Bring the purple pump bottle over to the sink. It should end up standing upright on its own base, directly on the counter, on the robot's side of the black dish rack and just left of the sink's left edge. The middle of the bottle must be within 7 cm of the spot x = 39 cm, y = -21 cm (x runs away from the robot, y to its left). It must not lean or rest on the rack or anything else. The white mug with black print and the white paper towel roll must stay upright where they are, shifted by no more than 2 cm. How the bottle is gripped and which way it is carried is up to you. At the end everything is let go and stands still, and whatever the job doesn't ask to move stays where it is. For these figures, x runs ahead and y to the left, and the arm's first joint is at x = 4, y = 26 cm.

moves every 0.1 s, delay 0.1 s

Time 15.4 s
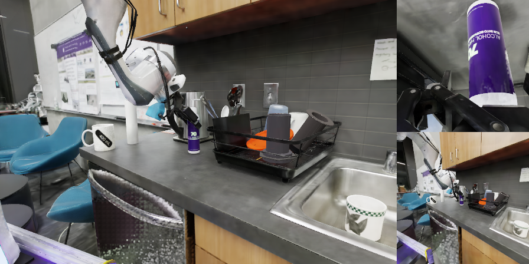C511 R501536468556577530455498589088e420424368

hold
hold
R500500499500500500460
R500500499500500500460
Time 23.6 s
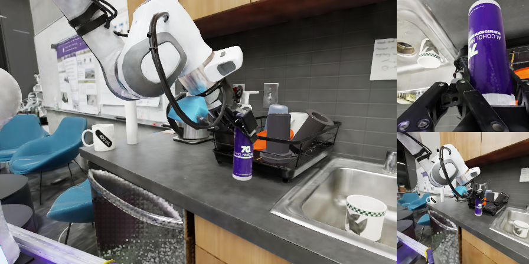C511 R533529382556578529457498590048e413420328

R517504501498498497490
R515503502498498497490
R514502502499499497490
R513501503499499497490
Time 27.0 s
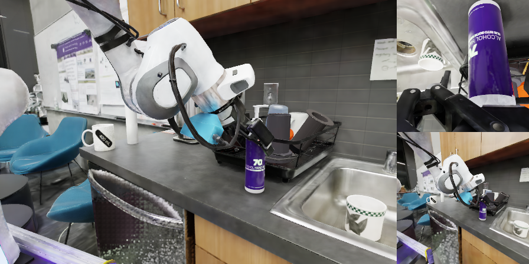C511 R539536382558576528456501590089e423423333

R479478490
R477477485
R474475483499501503500
R476478486499501503500
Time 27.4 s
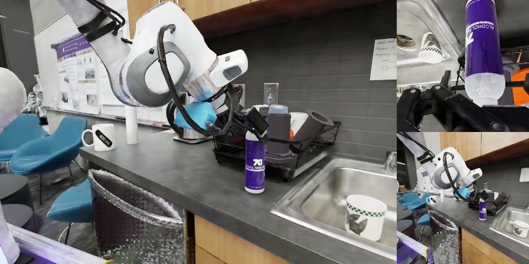C511 R535528380559575529455501589088e415421329

R473467487500501503500
R470455487501501503500
R470450488502500502500
R472448488
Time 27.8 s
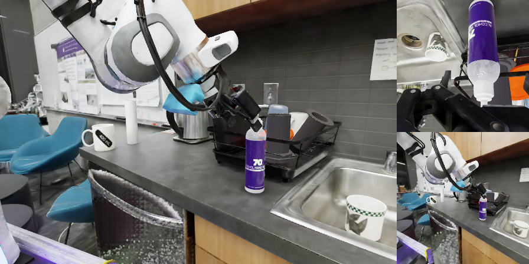C511 R530520377558577527456503590088e404420324

R476463490503500502500
R480479494
R483493496
R486501497
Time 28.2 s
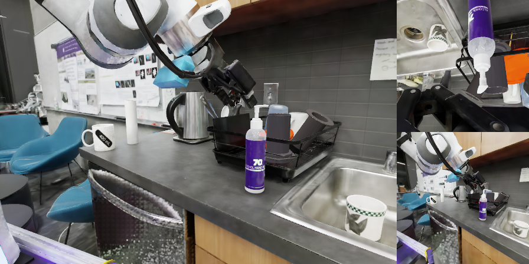C511 R527508375559575529456500590088e393422313

R488503497
R490503496498500502500
R492501496
R494500497
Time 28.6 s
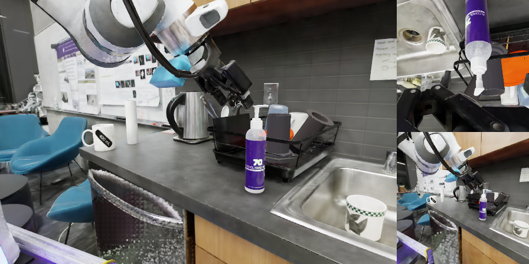C511 R525509375557577529455500589088e392423312

R496499498
hold
hold
hold
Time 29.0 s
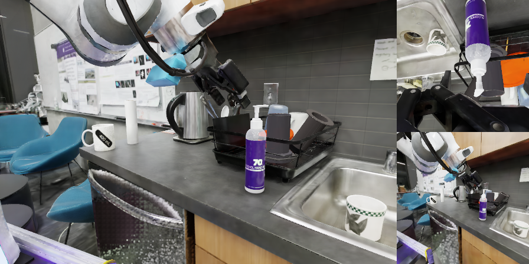C511 R523509374557577529455500589088e390423310

hold
R502501501
R502501501
R502501501
R502501501
R502501501
R502501501
R502501501
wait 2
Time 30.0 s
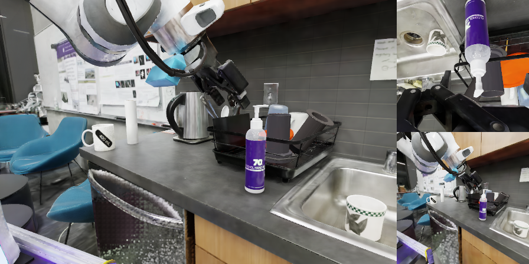C511 R523509374557577529455500589088e390423310

R502499501
R502498500
R502498500
R502498500
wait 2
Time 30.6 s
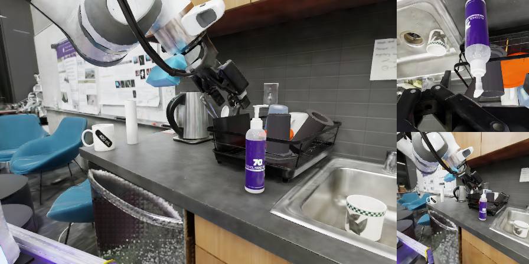C511 R523509374557577529455500589088e390423311

hold
hold
hold
hold
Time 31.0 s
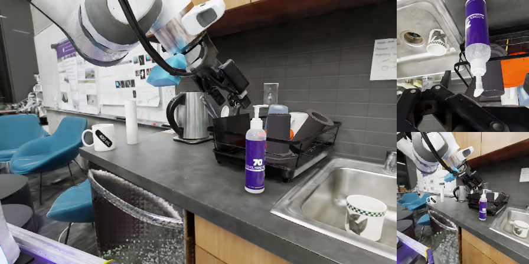C511 R524509374557577529455500589088e390423311

hold
hold
hold
hold
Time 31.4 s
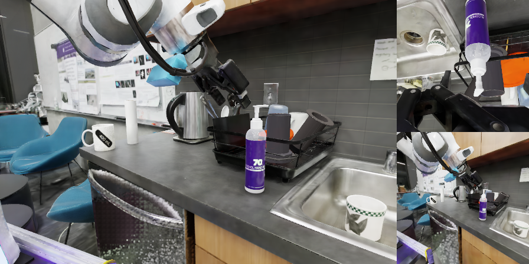C511 R524509374557577529455500589088e390423311

hold
hold
hold
hold
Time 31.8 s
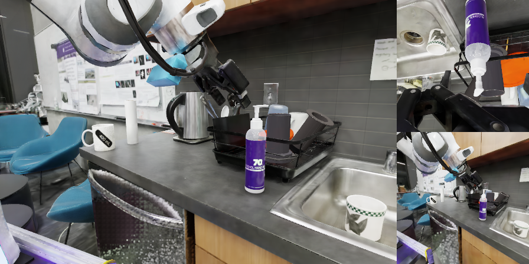C511 R524509374557577529455500589088e390423311

done
